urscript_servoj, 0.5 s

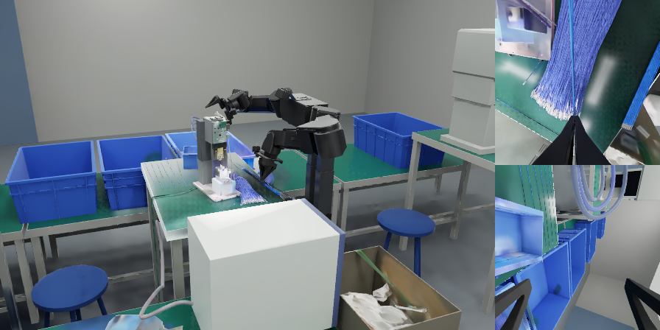R joints -64 67 46 -142 -33 25 82, 364 -239 240, 93 1 -37, 37 0 93, 99. L joints 100 -64 -114 143 64 12 -75, 279 224 84, 33 0 -94, -90 -31 -32, 1. Camera 891 1754 739, -32 -88 -34, -94 34 0
servoj([-1.1147, 1.1679, 0.8059, -2.4838, -0.5739, 0.4303, 1.4241]) # right
rq_move(2) # right
servoj([1.7395, -1.1117, -1.9869, 2.5042, 1.1103, 0.2035, -1.3014]) # left
rq_move(252) # left

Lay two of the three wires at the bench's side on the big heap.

servoj([1.6881, -0.8390, -1.9702, 2.4417, 1.1108, 0.2906, -1.3285]) # left
rq_move(254) # left
